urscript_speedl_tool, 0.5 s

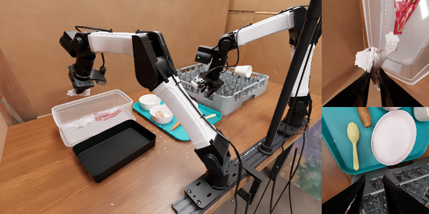R 215 354 745, -16 97 20, -52 -25 81, 35. L -342 282 635, -49 82 31, 48 55 -68, 19. Camera 475, 0 50 87, 100 1 0

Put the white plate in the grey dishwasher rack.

speedl(in_tool([0.036, -0.015, 0.030, 0.00, 0.02, -0.16]), a=5) # right
rq_move(161) # right
speedl(in_tool([-0.009, 0.000, 0.004, 0.01, -0.02, 0.00]), a=5) # left
rq_move(255) # left
